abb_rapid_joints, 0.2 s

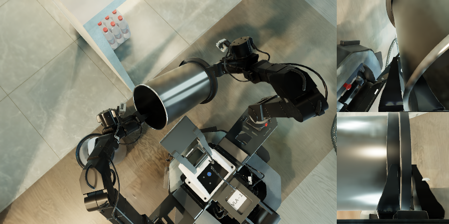R joints -20 64 -23 -11 34 15, 272 -321 583, 63 31 -71, -15 -85 -50, 11. L joints -31 117 -79 9 -46 -29, 326 -9 539, -17 -87 -47, -7 -47 88, 7. Camera 183 26 1405, 10 -11 -99, -73 -68 0
T_ROB_R: MoveAbsJ [-20.2,63.6,-22.6,-11.3,34.3,15.4], vmax, fine, tool0;
T_ROB_R: g_MoveTo 11.1;
T_ROB_L: MoveAbsJ [-31.4,116.9,-79.3,8.7,-45.9,-28.8], vmax, fine, tool0;
T_ROB_L: g_MoveTo 7.4;

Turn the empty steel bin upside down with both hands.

T_ROB_R: MoveAbsJ [-22.7,61.0,-34.3,4.6,31.8,10.0], vmax, fine, tool0;
T_ROB_R: g_MoveTo 0.0;
T_ROB_L: MoveAbsJ [-32.5,120.7,-79.7,-0.2,-49.9,-32.6], vmax, fine, tool0;
T_ROB_L: g_MoveTo 0.0;
